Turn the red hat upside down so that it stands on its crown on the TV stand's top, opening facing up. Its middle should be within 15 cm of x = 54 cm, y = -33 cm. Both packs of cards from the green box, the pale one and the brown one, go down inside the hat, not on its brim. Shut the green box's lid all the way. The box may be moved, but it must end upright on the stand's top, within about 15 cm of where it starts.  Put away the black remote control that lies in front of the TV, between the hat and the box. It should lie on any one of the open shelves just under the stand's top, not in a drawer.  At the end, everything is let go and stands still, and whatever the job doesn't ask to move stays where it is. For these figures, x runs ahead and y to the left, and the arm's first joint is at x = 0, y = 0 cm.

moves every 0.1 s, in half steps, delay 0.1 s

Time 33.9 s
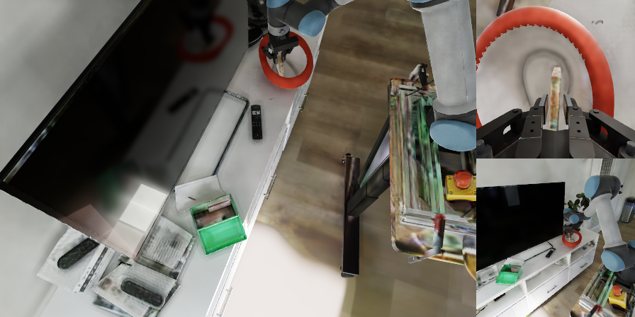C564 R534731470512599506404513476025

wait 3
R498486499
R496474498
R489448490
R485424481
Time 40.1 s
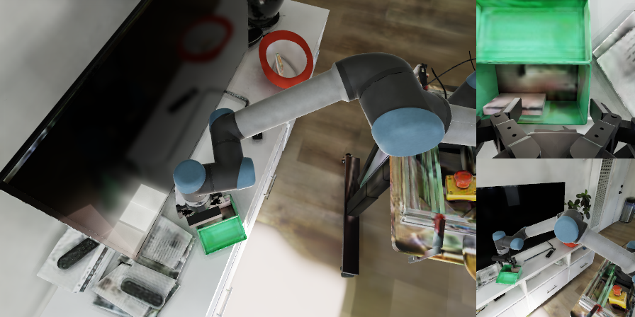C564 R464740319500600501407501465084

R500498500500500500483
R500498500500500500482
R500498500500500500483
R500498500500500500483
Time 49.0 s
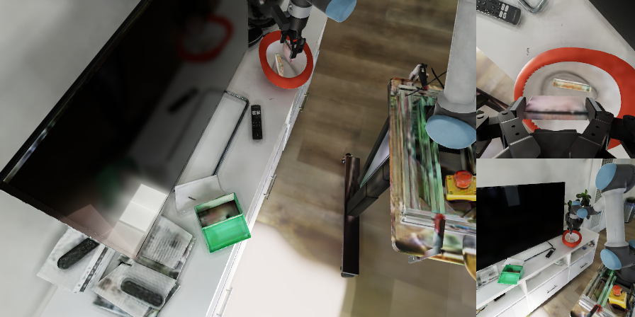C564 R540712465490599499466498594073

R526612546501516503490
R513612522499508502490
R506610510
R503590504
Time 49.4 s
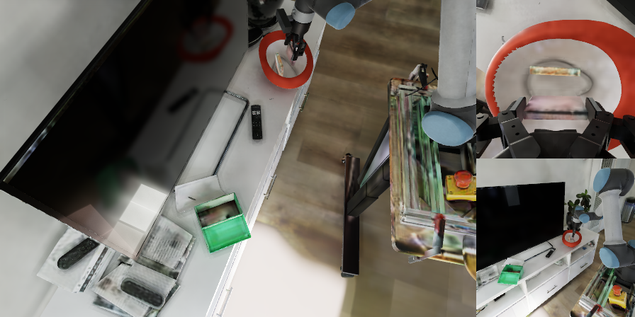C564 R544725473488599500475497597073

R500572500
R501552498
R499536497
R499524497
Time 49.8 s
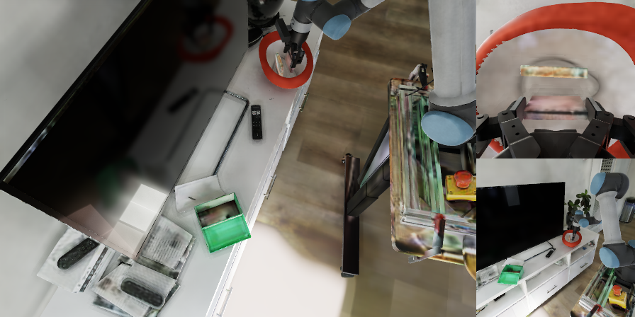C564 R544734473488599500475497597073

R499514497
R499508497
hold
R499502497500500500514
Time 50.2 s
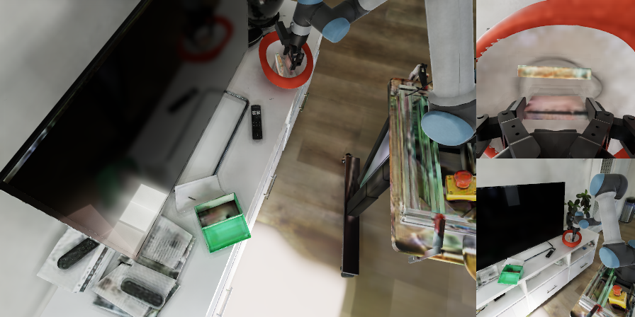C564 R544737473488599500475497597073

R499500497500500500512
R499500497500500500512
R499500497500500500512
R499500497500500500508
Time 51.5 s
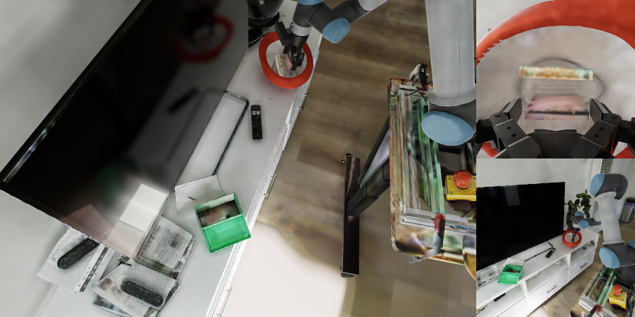C564 R544736473488599500476497597085

R511404501
R512392499502504501500
R500396482508516502500
R490404466513530502500
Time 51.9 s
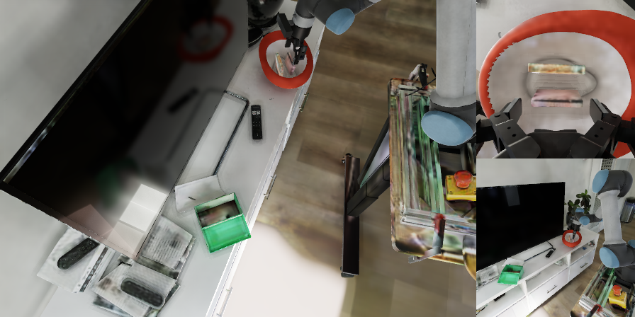C564 R545726473488599500476497597085

R470422434520552505500
R452440407528570507500
R436466377534588512483
R425486355537600516483
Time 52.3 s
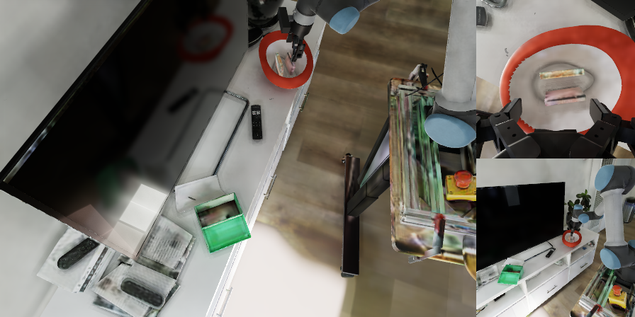C564 R542717466488599509494490599085

R418508341540606522470
R415522330542608528471
R417538327544608533485
R418548323546606538487
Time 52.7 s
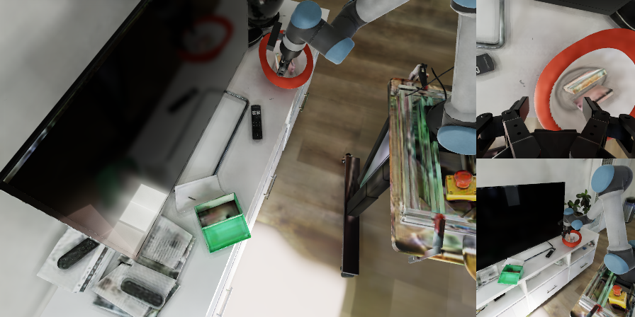C564 R532717447490595530537476590062

R422556325546602543500
R423558327547598546500
R428560335547590550500
R433558344546582552500
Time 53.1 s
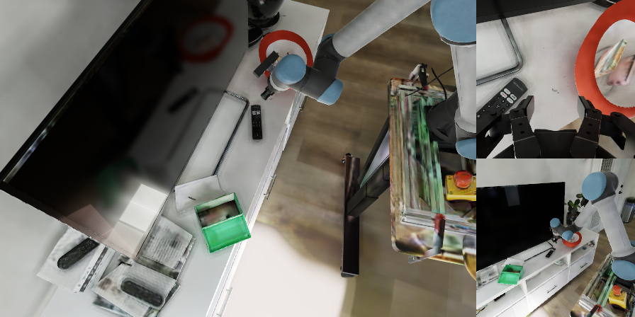C564 R523724427493586551574470560055

R435560347547576554500
R439562349547572557500
R445556363544562555500
R452552378541554552500
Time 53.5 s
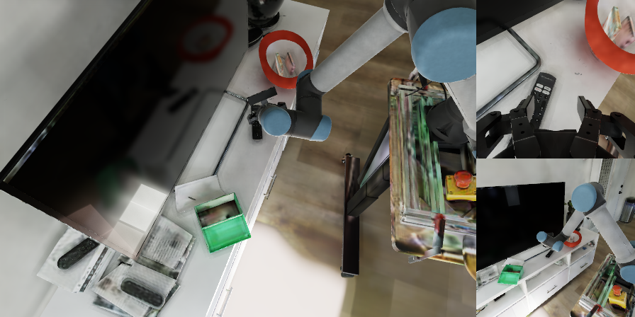C564 R515731408497573568595480526055

R462540405532540543500
R470530429524530532500
R482518455516518521500
R488510474509510513500
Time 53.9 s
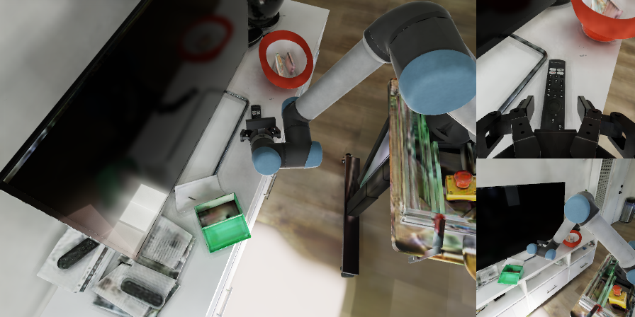C564 R510737395498562579600496505055

R493504487505506507500
R496502496
hold
hold
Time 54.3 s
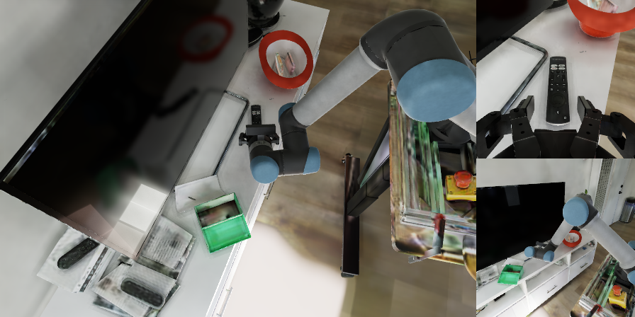C564 R510738393498559580600500502055

hold
hold
hold
hold
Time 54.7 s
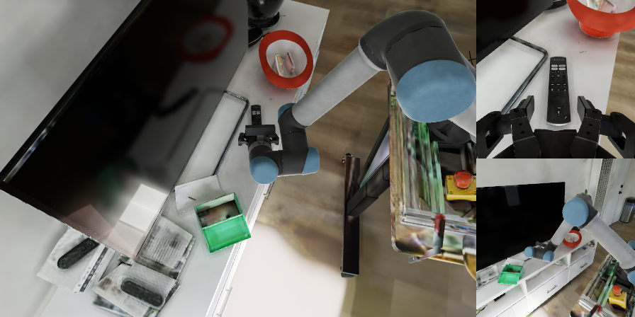C564 R509738393498559581600501502055

hold
R502508505
R503514513
R504528524
R505538534
R506542532
R506542528
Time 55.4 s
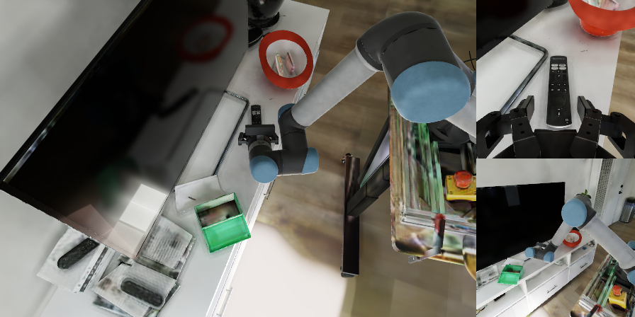C564 R509740395498559581600501502055

R505540521
R504538513
R503534508
R502530505
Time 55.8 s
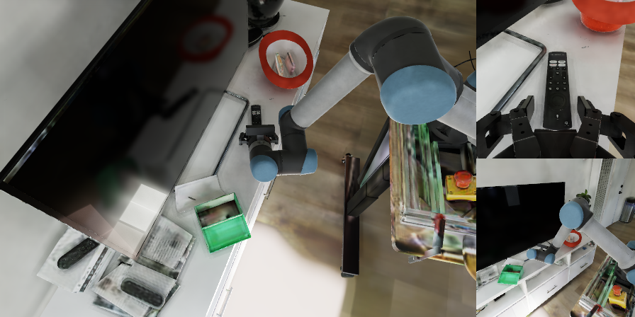C564 R510745398498559581600501502055

R501520503
R501514503
R501508503
R501504503
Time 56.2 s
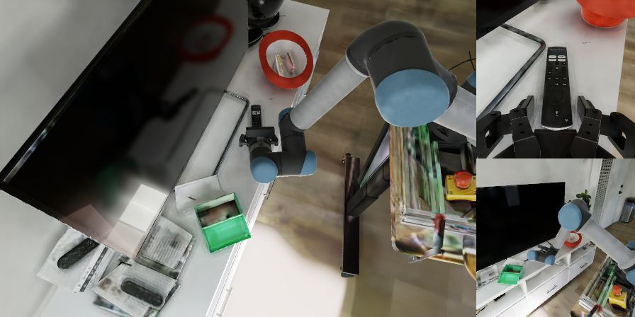C564 R510748398498559581600500502055

hold
hold
R499500502500500500460
R499502502500500500460
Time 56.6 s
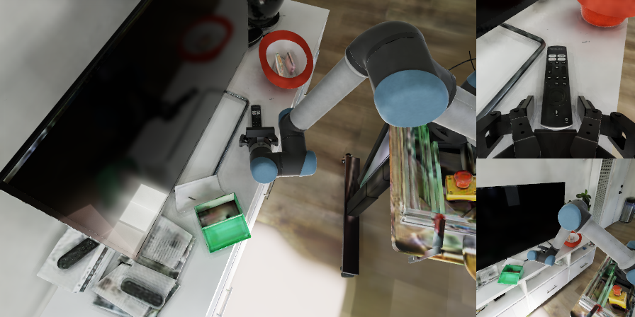C564 R510748398498559581600500502055

R499502502500500500460
hold
R500500500500500500461
R500500500500500500465
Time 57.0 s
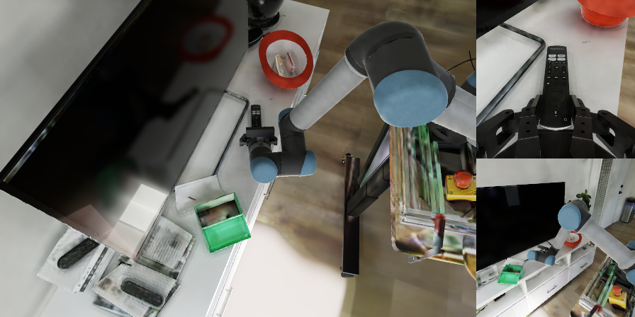C564 R510749398498559581600501502035

R500500500500500500465
R503488499500500500465
R504474497
R513452497498498499490
R521430495496496498490
R550424494494484495490
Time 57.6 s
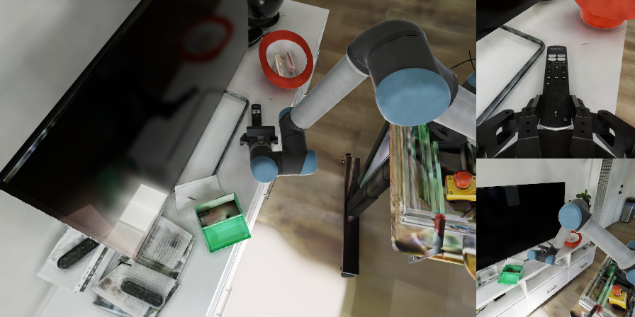C564 R511746398498559581600500502035

R577424494489474490490
R611430493487466489490
R634436491486462488490
R652448486487466489490
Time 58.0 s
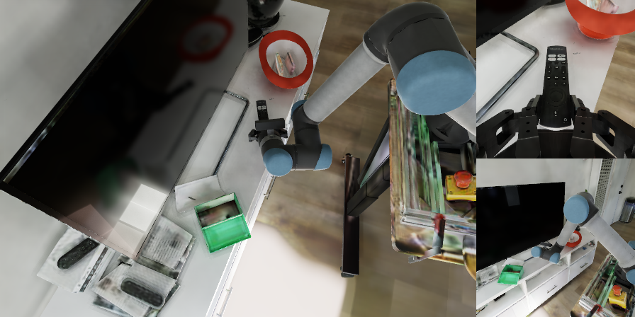C564 R519738397494562578599497511035

R663456483488470492490
R671472480488478492490
R674484477490486493490
R667512474487494491490
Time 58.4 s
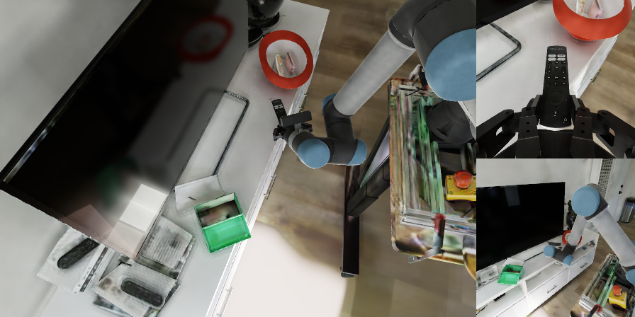C564 R538734396487567573597493524035

R659538472485502490490
R624576475481508488490
R591610478479512488490
R541634485481512488490
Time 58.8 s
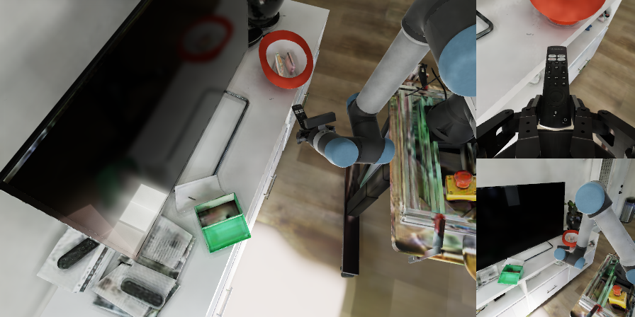C564 R556738393489571569597491524035

R503650490483510489490
R460650496491500496490
R428648500500492500490
R406640500510476512490
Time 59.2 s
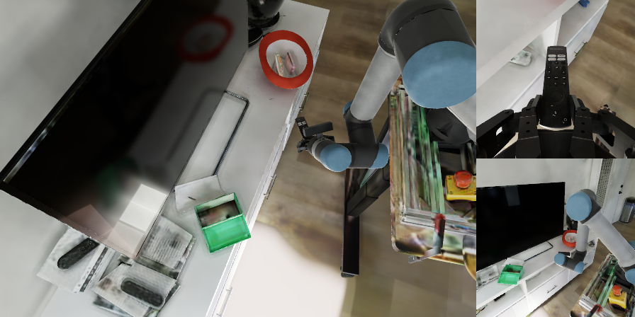C564 R558755392495576565597488522035

R391634499520462519490
R381628492522442527490
R377622488524424532490
R378614484520410532490
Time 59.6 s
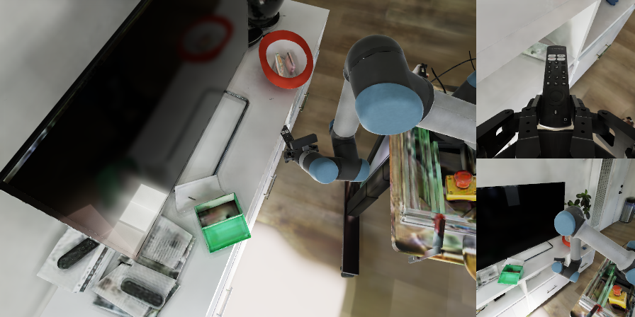C564 R545771392481572567593493535035

R383608484515402528490
R391596486511400523490
R399586488509402518490
R417570492509416513490
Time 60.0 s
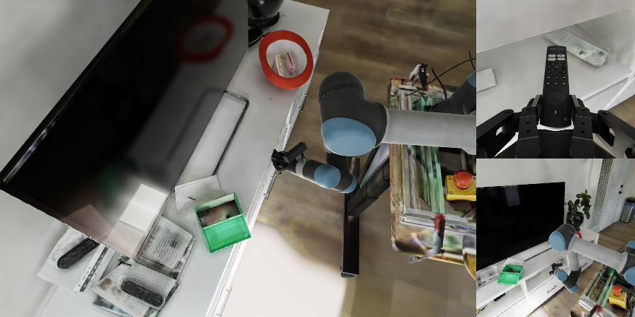C564 R530786390448564557574500567035

R431556495508430511490
R449544499505452507490
R461534503504468504490
R469528505501482503490
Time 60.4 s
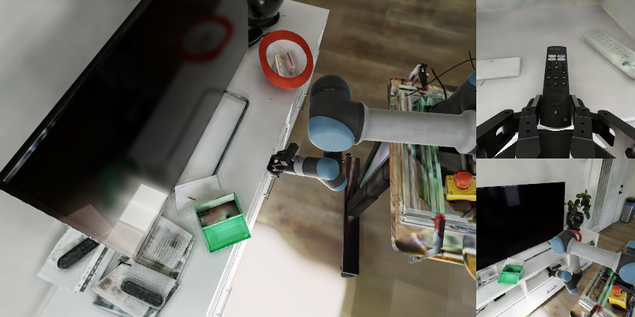C564 R521793389431560540550500587035

R474524507501490503490
R479520507
R483518507
R488514505
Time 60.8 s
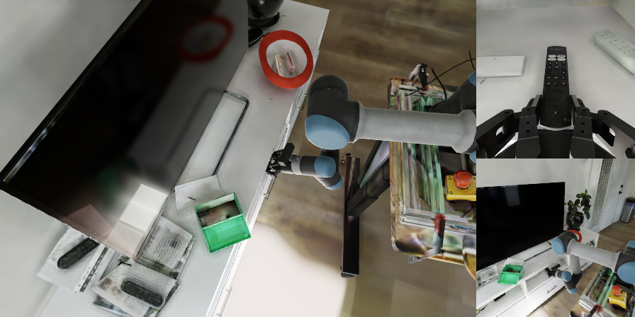C564 R518796390428559536545500589035

R492510503
R496506500
R496502498
R498502499498500499520
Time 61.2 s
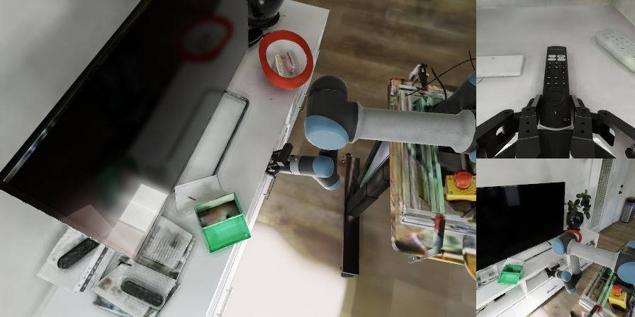C564 R517798391428559536545501589035

R498502499498500499520
R498500499500500500520
R498500499500500500520
R498498499500500500515
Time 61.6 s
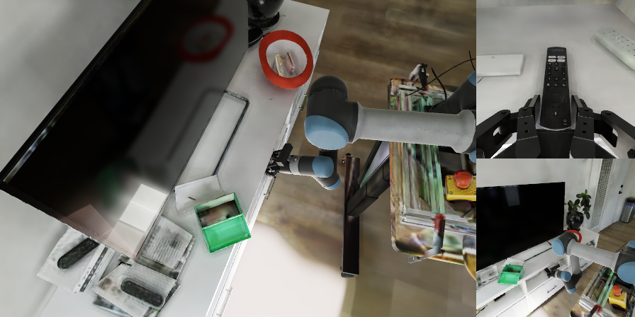C564 R517798391428559536545501589047

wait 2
R509490496
R519480489
R530466475508494502500
R538454459515490501500
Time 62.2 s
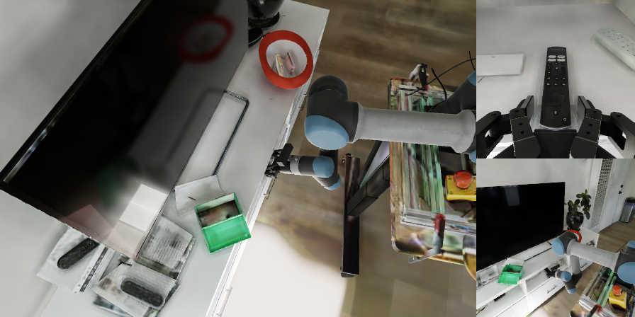C564 R518798390428559536545501589055

R531446433534478504500
R524440411551466505500
R515428380574452508500
R510422355591440510500
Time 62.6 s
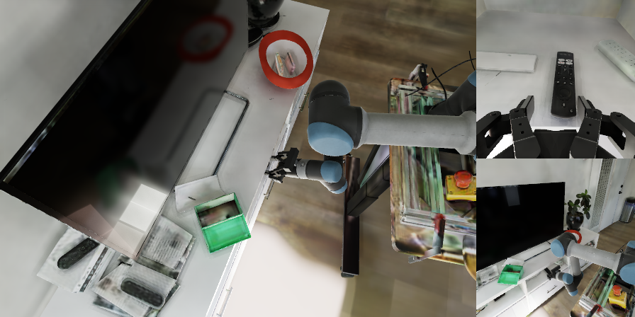C564 R521792383424554536537490592055

R507414334606434511486
R505410319616430513486
R502404313622432516481
R499400309623432517481
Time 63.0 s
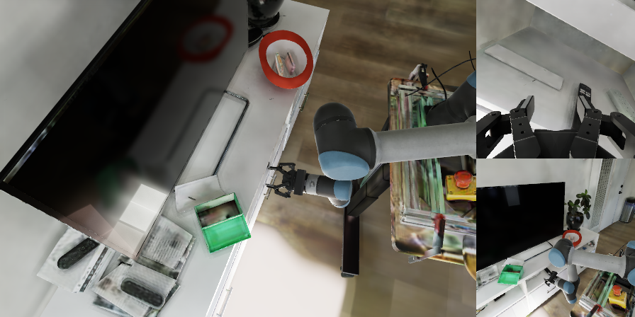C564 R521781365413536533514453587048

R493396309627436519494
R486394308629438519495
R479392309631440520500
R472388310632442523500
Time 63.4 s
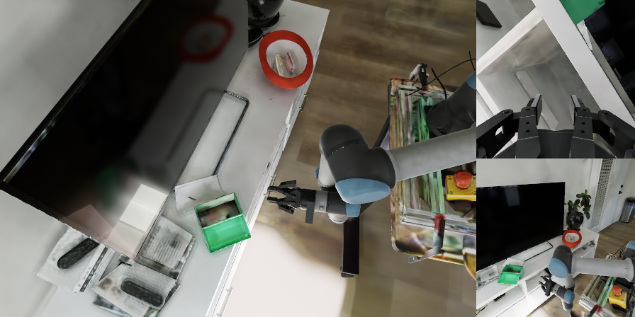C564 R520769342403515520498416554036

R468388314629446524500
R464388321625450527500
R468400341611456524500
R471412361598462524500
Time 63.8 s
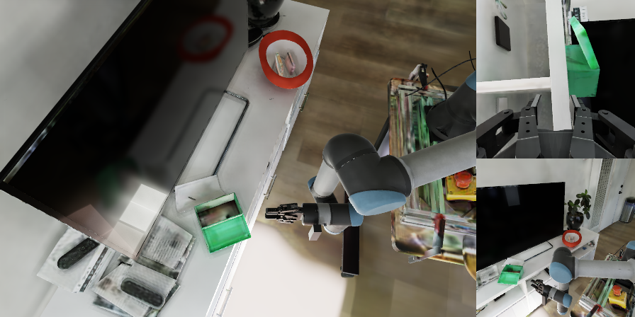C564 R516757320400501500499400502036

R477432393575472520500
R484450420557478515500
R490466448535486511500
R493478470521492506500
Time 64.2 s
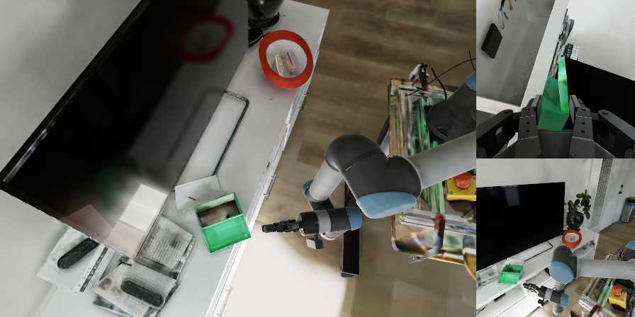C564 R513748306401495486509405469036

R497486483512496504500
R497492492505498503500
R498494495
R499496497
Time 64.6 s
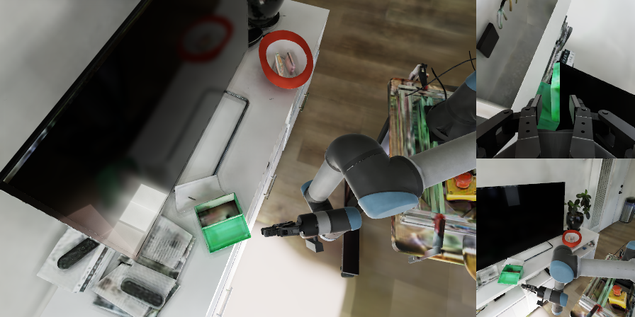C564 R513747303402494483512408463036

R499496497
hold
hold
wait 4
R487502500
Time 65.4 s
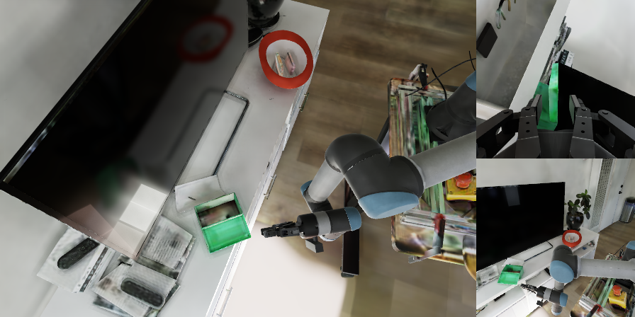C564 R513746303402493483513408463036

R472504497500498500500
R453504495
R441506493
R436506493
R436508493
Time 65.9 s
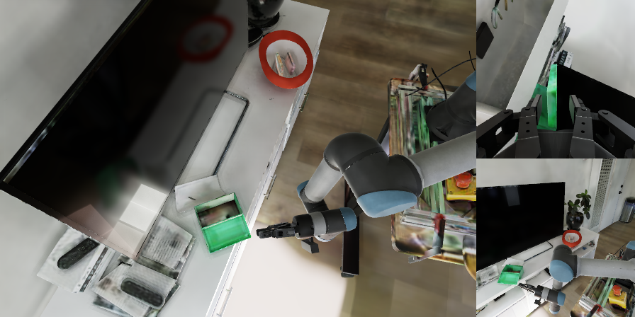C564 R508745302402493482514408463036

R443508494
R449508495
R463508497
R476510499
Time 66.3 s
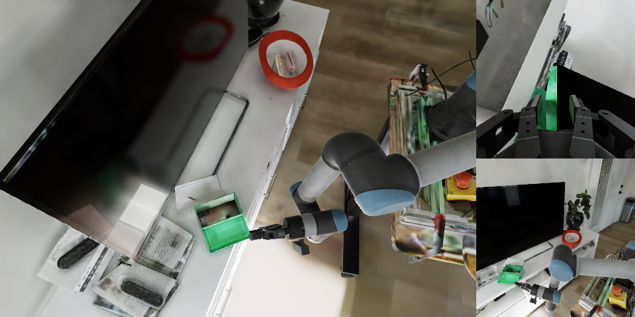C564 R501745300402493482514408463036

R487510503
R494510504
R498512504
R500512504
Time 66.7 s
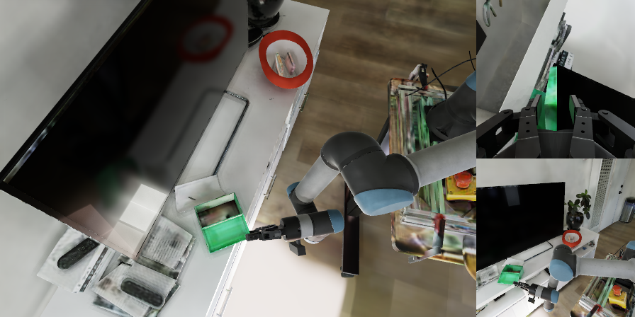C564 R499745300402493482514408463036

R500510504499498497464
R500508504501498498464
R499504502501498498464
hold
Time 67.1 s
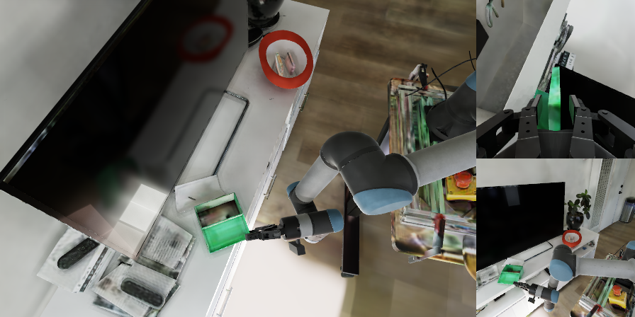C564 R498746300402493482513408463028

R500500500500500500480
R501500498500500500486
R501500498500500500486
R502496496493500496486
R503492495487500496490
R504478491468500488490
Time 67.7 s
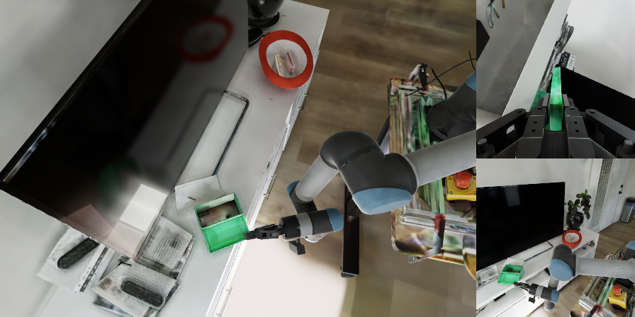C564 R499746301402494481513408463014

R505468485451500482490
R506456483436500477490
R504448482425502471490
R505442485417502470490
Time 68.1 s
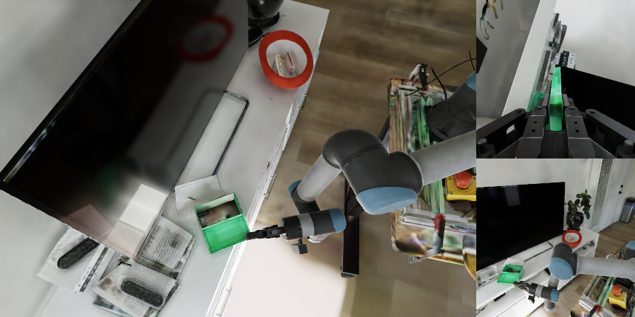C564 R499743299402497482507402480014

R504438488413502468490
R502436492410500466490
R501434498408500465490
R498432504402500464490
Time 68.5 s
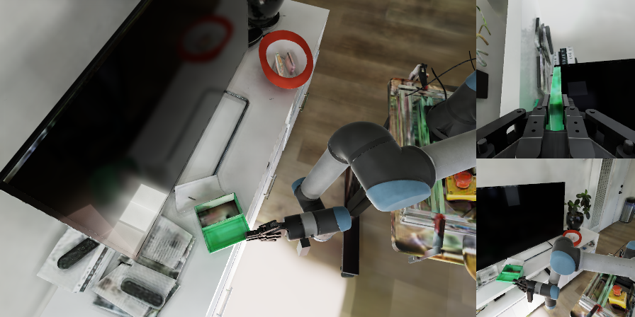C564 R499736298402504482493401515014

R495432511398500463490
R491432522394500461490
R488434530391500459490
R485440539389500458490
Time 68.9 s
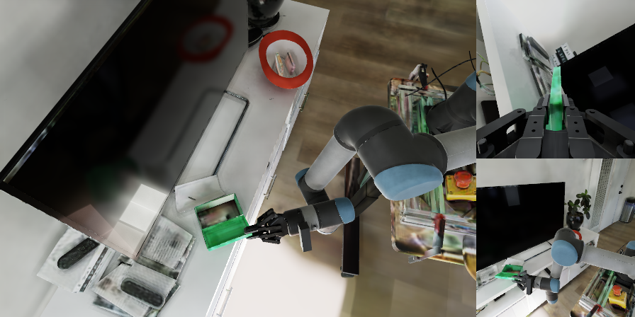C564 R499729299403511479479418554014

R483446547388500460490
R480454553386502459490
R478460558387502457490
R476470562387500457490
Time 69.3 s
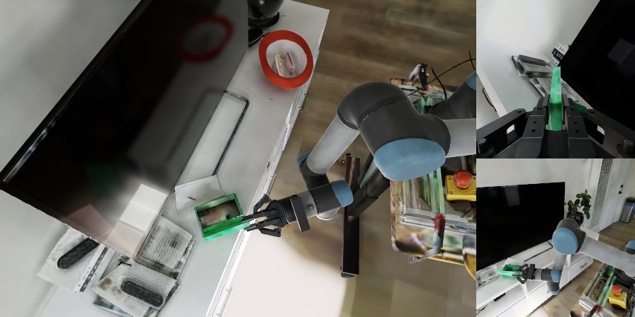C564 R497722305405516473468456584014

R477478564387500457490
R476490566387500457490
R475498568389500458490
R477506564395500459490
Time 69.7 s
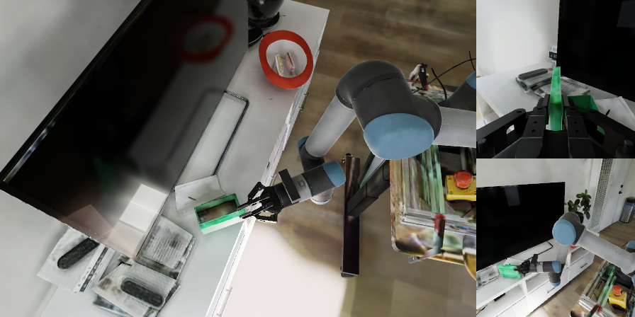C564 R494719312408517465465505593014

R479514561401500462490
R478524558424500469517
R476532557443500476517
R475538559467500481540
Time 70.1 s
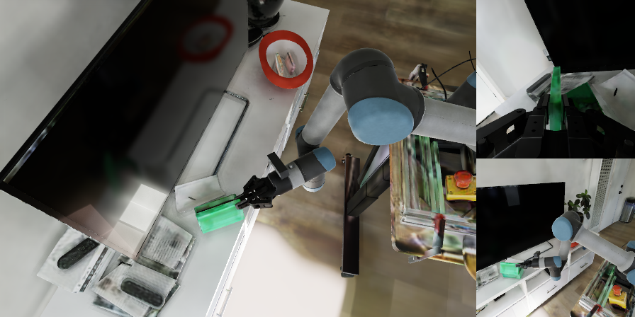C564 R491720320411516458469547583014

R472544560484500483540
R475550559496500482532
R476550557502500479523
R480550550505500480509
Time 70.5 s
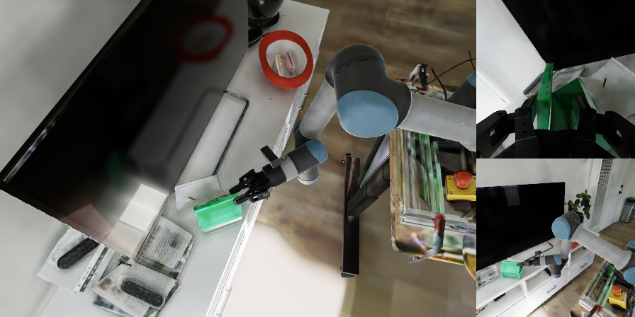C564 R488726327412518456473557578050

R484548541505500480500
R488542532505500485500
R491534522504500487500
R495528515505500489500
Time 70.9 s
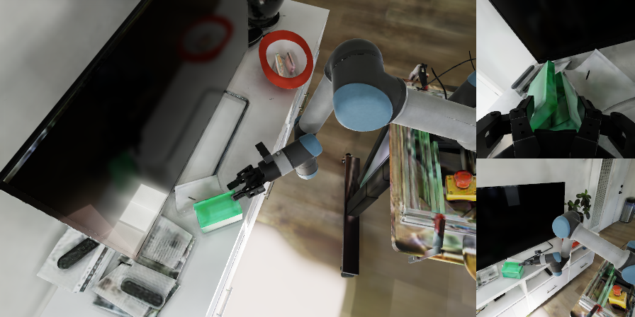C564 R486732332414527456478558579055

R496524512504500491500
R496516507503500495500
R497510505
R498504504
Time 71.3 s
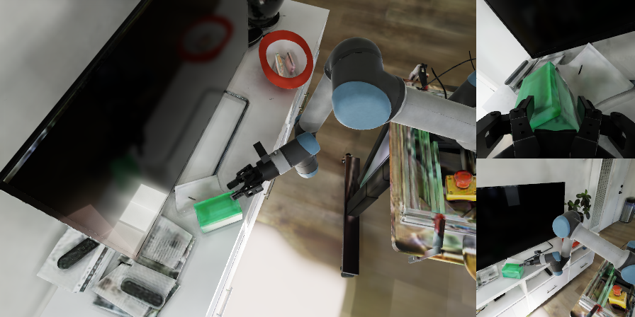C564 R486735334415531457480557580055

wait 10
R499492502
R499482502
R508458506
R517436511
R544416524
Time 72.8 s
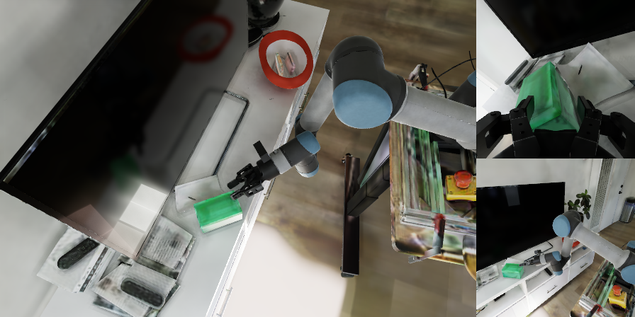C564 R486734334416531457481557580055

R569402537
R585398545
R592400548
R579416539
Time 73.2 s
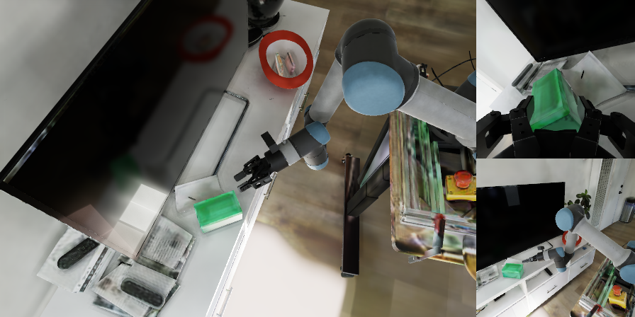C564 R493724338416532457481558580055

R563430531
R539452520
R523466512
R511478505
